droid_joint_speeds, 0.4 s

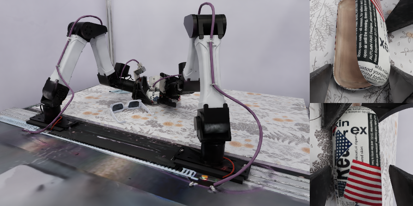R joints 32 114 46 44 -35 -80, 374 11 58, 33 88 -33, 49 14 86, 81. L joints -11 124 48 51 62 22, 386 83 20, 25 -95 -19, -97 -25 0, 77. Camera -578 -427 383, 84 43 -33, 46 -89 0

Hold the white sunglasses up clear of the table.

[0.01, 0.00, 0.00, 0.01, 0.00, 0.02, 0.04, 0.00, 0.00, 0.01, -0.01, 0.00, 0.00, 0.12]
